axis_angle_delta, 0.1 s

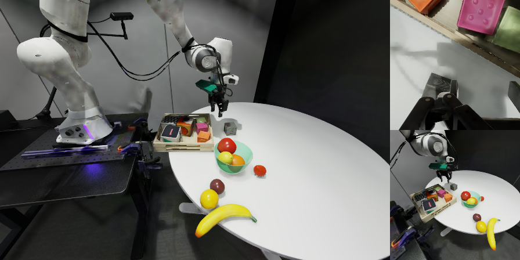R 603 54 108, 0 1 -100, -35 94 1, 67. Camera 394 -641 478, 11 82 -56, 99 -13 0

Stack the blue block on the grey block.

position: -7.6 1.8 0.9; rotation: -0.02 -0.01 1.00 27.7; gripper: 6.7
